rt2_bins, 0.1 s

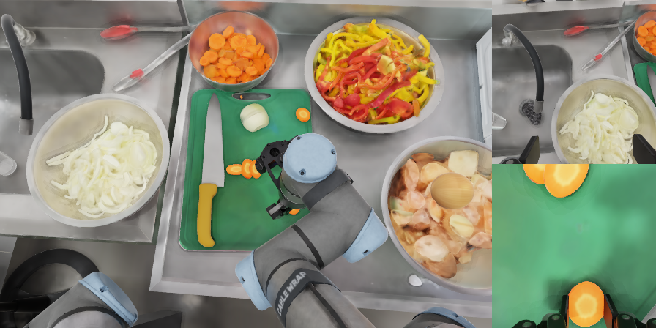R 358 -170 19, 0 0 -100, 64 -77 0, 35. L 372 334 417, 48 -1 -88, -3 -100 0, 88. Camera 171 -107 808, 33 6 -94, 8 -100 -4

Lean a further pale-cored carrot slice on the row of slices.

0 128 128 132 128 128 128 184 128 128 128 128 128 128 0
